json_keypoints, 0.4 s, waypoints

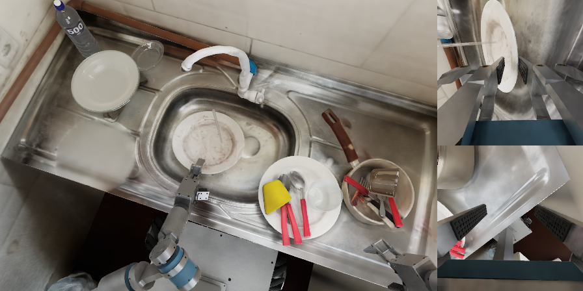R 339 -403 60, 1 0 -100, -68 -73 -1, 93. L 467 128 -21, 66 4 -75, -75 -4 -67, 26. Camera 307 18 912, 25 8 -96, 30 -96 0
{"right": {"points": [338.3, -403.4, 180.5, 377.6, -362.0, 60.9, 300.9, -444.2, 60.1]}, "left": {"points": [387.8, 123.6, 68.4, 450.2, 127.1, -36.6, 484.8, 128.9, -5.8]}}

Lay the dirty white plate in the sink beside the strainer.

{"right": {"points": [339.2, -405.4, 181.5, 378.6, -363.9, 61.9, 301.9, -446.2, 61.0]}, "left": {"points": [384.5, 122.2, 80.5, 437.7, 125.1, -29.6, 475.7, 127.1, -0.9]}}
